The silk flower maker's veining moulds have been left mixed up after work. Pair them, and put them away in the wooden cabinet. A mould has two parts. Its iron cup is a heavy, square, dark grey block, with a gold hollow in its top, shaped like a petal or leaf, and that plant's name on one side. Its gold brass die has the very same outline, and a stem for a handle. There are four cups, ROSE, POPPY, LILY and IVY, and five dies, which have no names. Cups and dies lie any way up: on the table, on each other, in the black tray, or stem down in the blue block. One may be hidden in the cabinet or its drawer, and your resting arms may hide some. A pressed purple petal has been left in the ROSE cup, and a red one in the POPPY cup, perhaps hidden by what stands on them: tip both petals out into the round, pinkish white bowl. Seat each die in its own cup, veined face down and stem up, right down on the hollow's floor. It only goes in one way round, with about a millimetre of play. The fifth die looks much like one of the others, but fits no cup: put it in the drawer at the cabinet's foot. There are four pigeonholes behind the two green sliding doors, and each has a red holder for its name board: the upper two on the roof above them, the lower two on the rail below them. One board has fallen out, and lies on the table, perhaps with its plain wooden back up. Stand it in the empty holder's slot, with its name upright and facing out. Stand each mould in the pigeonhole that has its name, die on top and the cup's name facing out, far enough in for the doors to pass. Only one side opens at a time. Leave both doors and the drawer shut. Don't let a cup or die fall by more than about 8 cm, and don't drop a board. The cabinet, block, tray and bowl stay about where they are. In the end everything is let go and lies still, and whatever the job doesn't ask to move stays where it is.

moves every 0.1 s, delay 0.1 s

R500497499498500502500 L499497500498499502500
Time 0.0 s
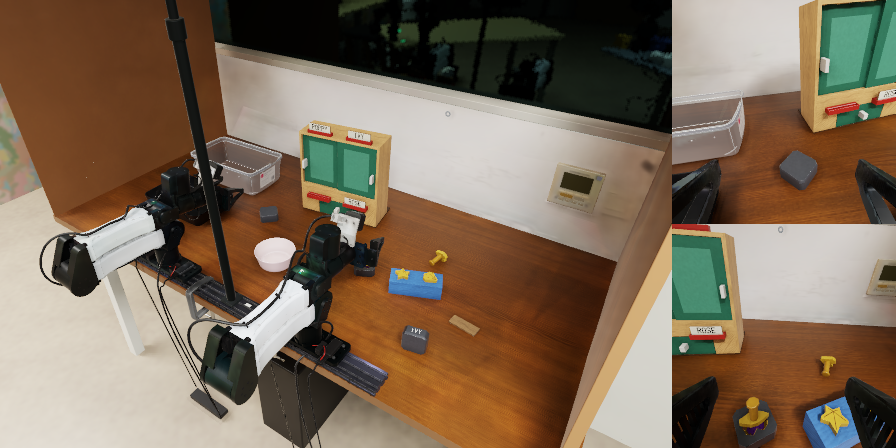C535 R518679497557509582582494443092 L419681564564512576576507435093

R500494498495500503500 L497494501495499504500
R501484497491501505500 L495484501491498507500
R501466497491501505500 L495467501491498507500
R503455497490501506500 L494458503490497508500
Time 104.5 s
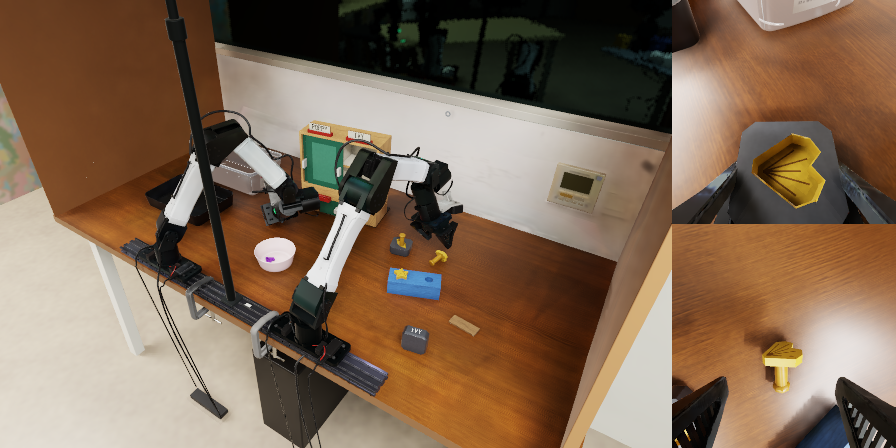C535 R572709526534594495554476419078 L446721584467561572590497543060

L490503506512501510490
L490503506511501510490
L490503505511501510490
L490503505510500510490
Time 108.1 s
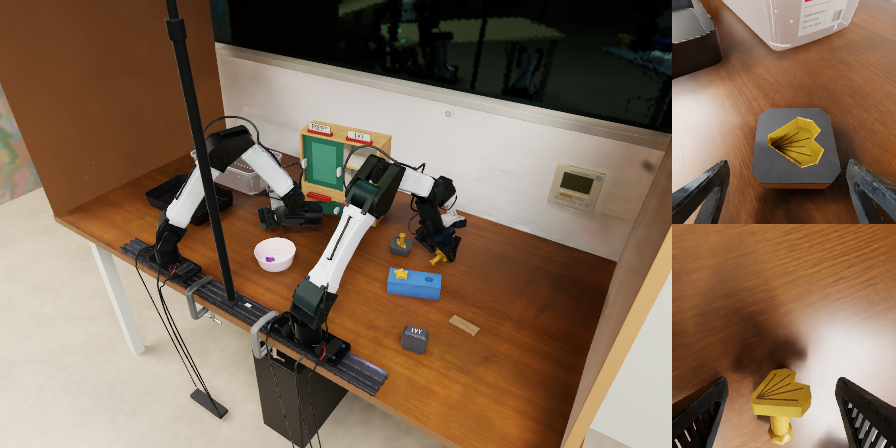C535 R576721525534594495553476419078 L445718580461549578590502543081

L508496497
L508496497
L507496497
L504497498
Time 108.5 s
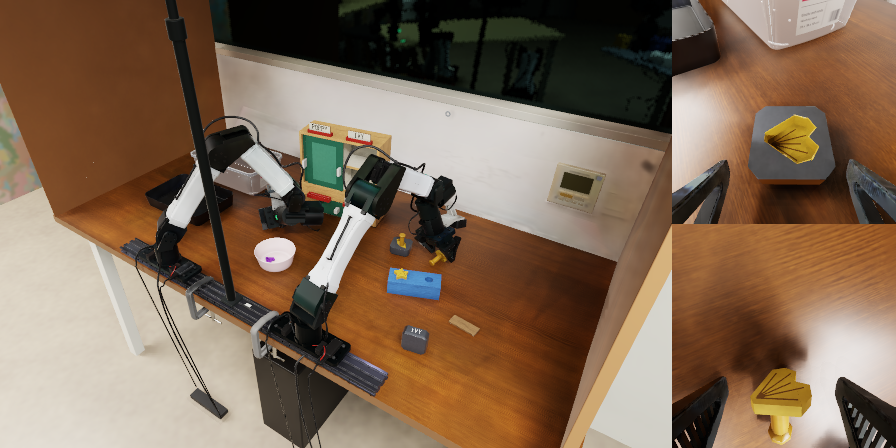C535 R576721525534594495553476419078 L446718579462549578590501543081

L502497499
L501497500
L501497500
L501497500
L501497500
L501497501
L501497501
L501497501
L501498501
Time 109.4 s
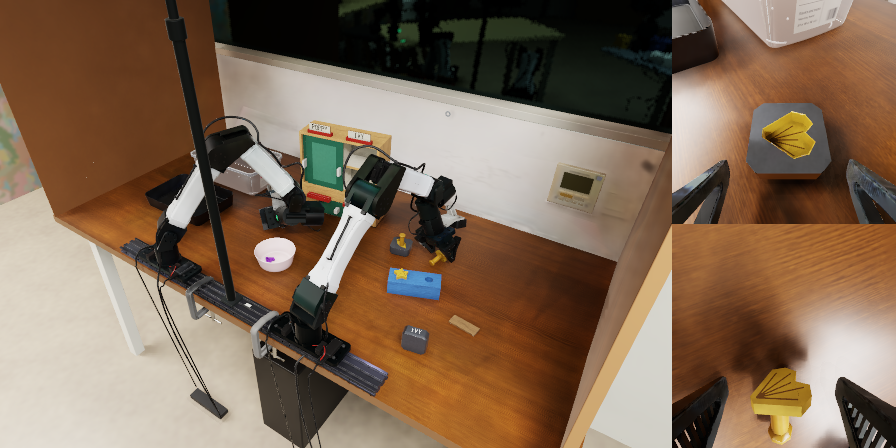C535 R576721525534594495553476419078 L447718579463550578590500543081

hold
hold
hold
R500499500500500500460 L496491503
R500499501500500500460 L492482507499499500500
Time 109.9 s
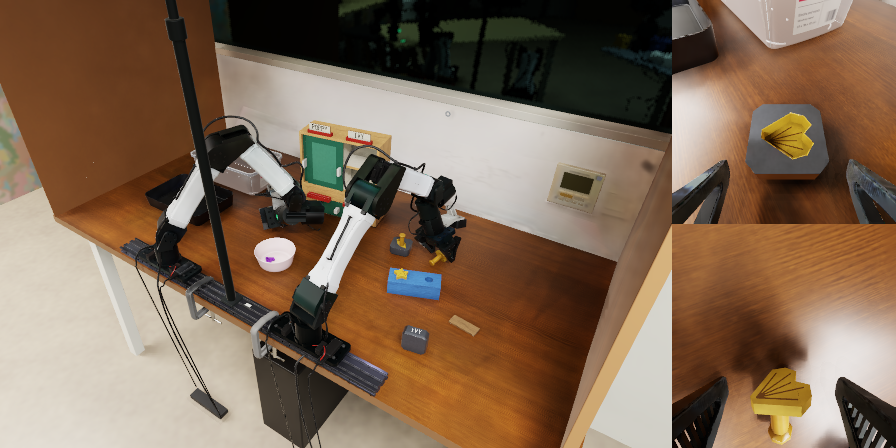C535 R576721525534594495553476419068 L447717579463550579590499543081

R500499501500500500460 L486472511
R501499501501500499461 L479468513
R501499501500500499462 L475474512497499503500
R500500501500500499463 L470478512496500505500
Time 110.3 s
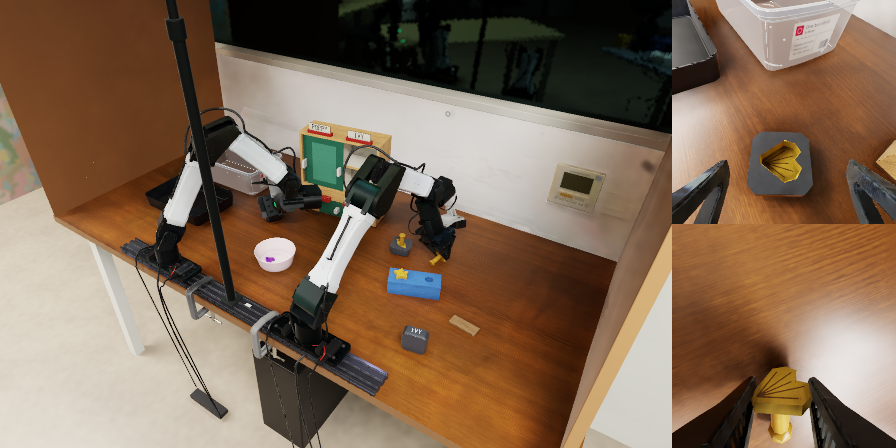C535 R576721525534594495554476419038 L446706582466551579590493543081

R501499501500500499463 L467480512495500506500
L465478513495500506500
L474486509496501505500
L472489508496502506500
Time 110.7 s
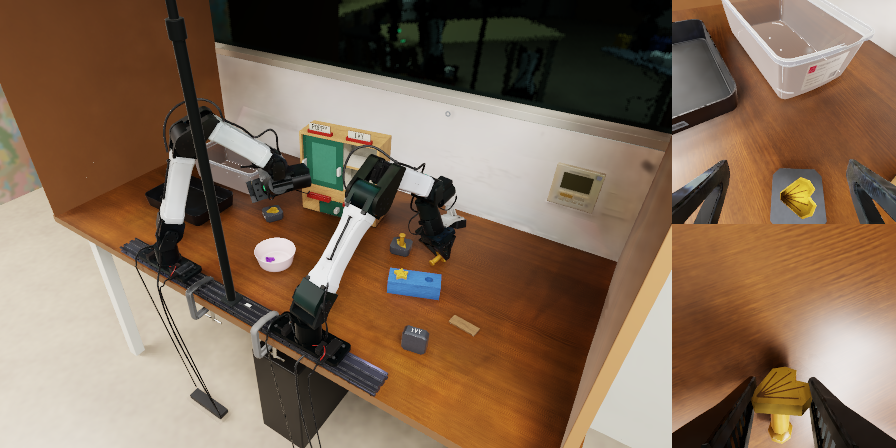C535 R576721525534594495554476419038 L438695586465552578589494544081

L467491508496502506500
L461487510496501506500
L470491508497501506500
R502492501 L468496506497502506500
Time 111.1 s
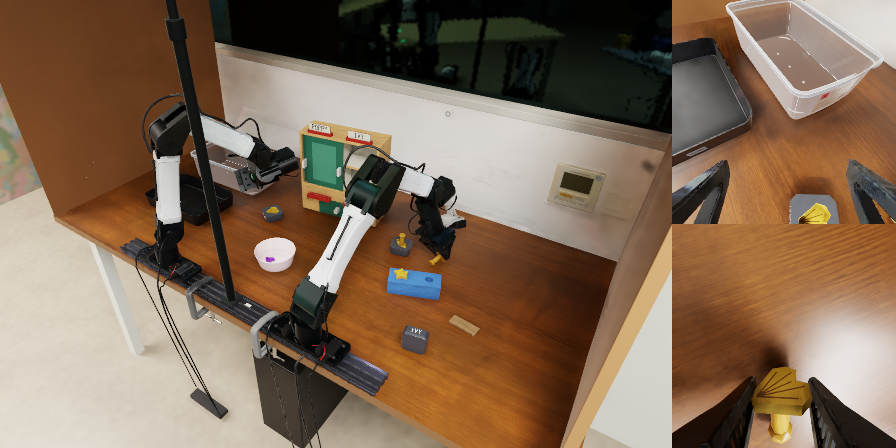C535 R576721525534594495553476419038 L429688590465553578589494544081

R503486502 L462502505497502507500
R506479503 L453500506497501508500
R508478506 L466501504496501508500
R509472509507502498490 L466510501496502509500
